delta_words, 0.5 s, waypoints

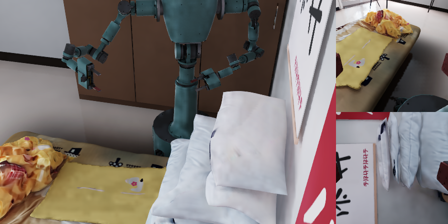R -355 898 1582, 72 10 -69, -10 99 4, 86. L 167 1110 1914, -92 32 -22, -26 -8 96, 86. Base. Head 0 43. Camera 1610, 0 56 83, 100 0 0

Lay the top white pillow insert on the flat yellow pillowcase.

R right 0 tipaway 0 L right 0 B517503529
